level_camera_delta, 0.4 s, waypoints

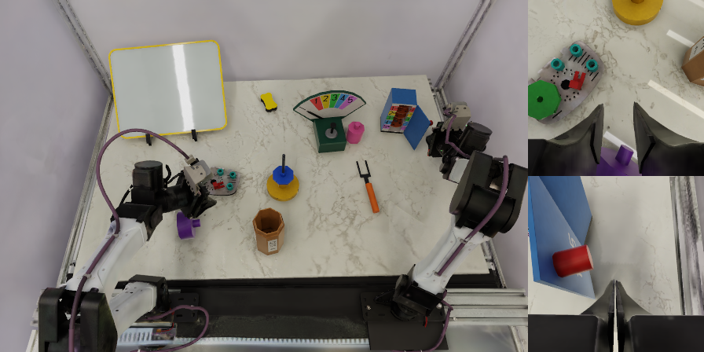R 471 902 638, -6 40 91, 100 2 5, 0. L -168 844 421, 71 50 49, 56 1 -83, 29. Camera 963, -3 87 50, 100 3 0

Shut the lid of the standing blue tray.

R504493513503499498500 L500500500500500500501
